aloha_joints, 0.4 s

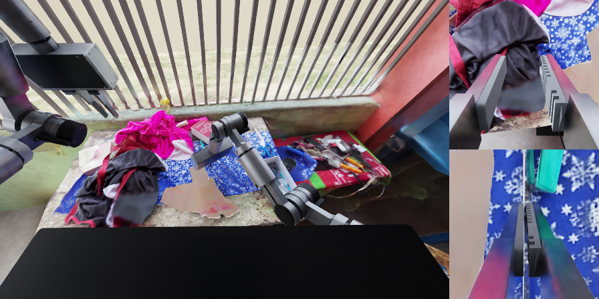R joints 150 -125 -99 -43 -8 91 0, 530 69 14, 24 17 -96, 55 -84 -1, 3. L joints -166 -84 117 -102 -64 150 -67, 501 331 337, 15 0 -99, 0 -100 0, 23. Torso joints 648. Base. Head 0 52. Camera 145 0 611, 62 0 -78, -1 -100 0
[-2.895, -1.468, 2.033, -1.774, -1.124, 2.625, -1.165, 0.25, 2.616, -2.188, -1.730, -0.754, -0.148, 1.594, -0.006, 0.03, 0.648, 0.000, 0.000, 0.000, 0.000, 0.900]

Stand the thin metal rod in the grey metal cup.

[-2.895, -1.468, 2.033, -1.774, -1.124, 2.625, -1.165, 0.24, 2.626, -2.194, -1.731, -0.848, -0.152, 1.663, -0.011, 0.00, 0.648, 0.000, 0.000, 0.000, 0.000, 0.899]
